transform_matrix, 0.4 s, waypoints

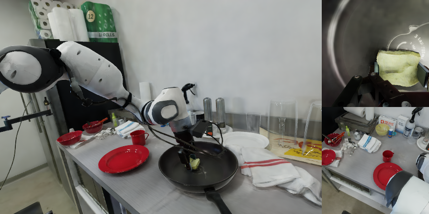R 688 -241 16, 4 -17 -99, -96 -27 0, 57. Camera 199 -615 426, 67 71 -22, 70 -70 -14
matrix: 0.264 -0.964 0.043 0.688 -0.949 -0.267 -0.166 -0.241 0.172 0.003 -0.985 0.016; gripper: 0.057

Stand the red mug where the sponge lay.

matrix: 0.260 -0.964 0.045 0.683 -0.950 -0.264 -0.165 -0.226 0.171 0.000 -0.985 0.080; gripper: 0.082
